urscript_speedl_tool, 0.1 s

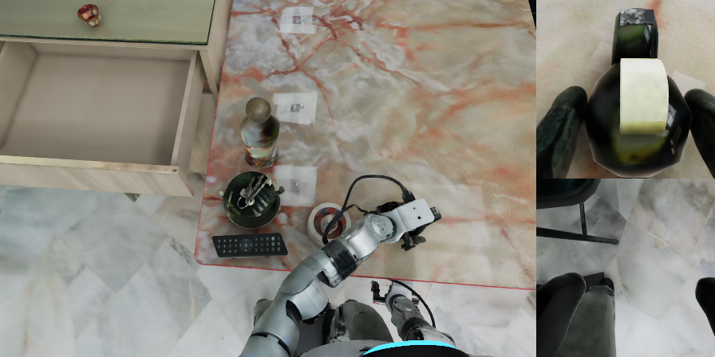R 319 1017 83, 12 89 44, 98 -5 -17, 78. L 311 778 204, 75 62 25, 32 -1 -95, 65. Camera 1132, -2 93 37, 100 2 0

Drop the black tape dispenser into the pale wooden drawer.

speedl(in_tool([0.000, 0.000, 0.000, 0.00, 0.00, 0.00]), a=5) # right
rq_move(0) # right
speedl(in_tool([0.054, 0.002, -0.050, 0.00, -0.04, 0.01]), a=5) # left
rq_move(177) # left
